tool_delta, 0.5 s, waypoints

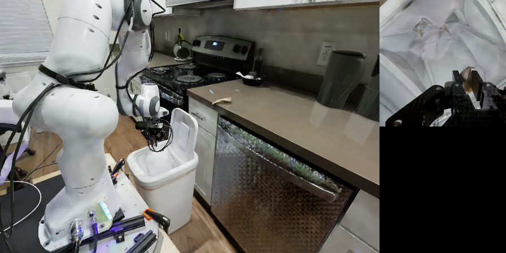R -198 595 879, -2 100 1, -100 -2 8, 19. Camera 367, 0 48 88, 100 0 0

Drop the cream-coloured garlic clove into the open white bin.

R490491541503501501481
